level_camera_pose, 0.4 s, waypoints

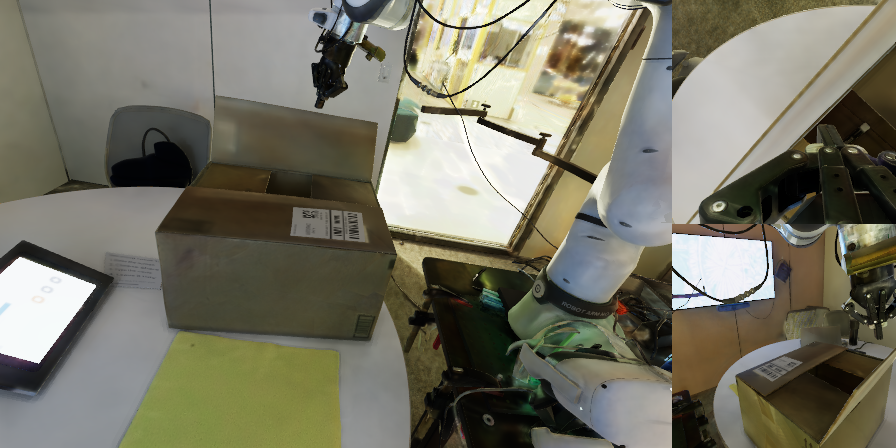R -15 180 889, -22 97 13, 63 24 -74, 0. Camera 628, 8 52 85, 99 -15 0
R496545472478597513563524426000

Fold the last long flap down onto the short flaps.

R494544489475597509565523428000
